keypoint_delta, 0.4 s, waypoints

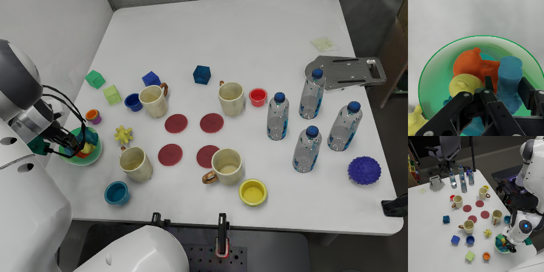R -622 771 514, -1 100 5, -96 -2 29, 37. Camera 856, -14 83 54, 99 17 0

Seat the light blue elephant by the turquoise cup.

R498516504498501503489497503
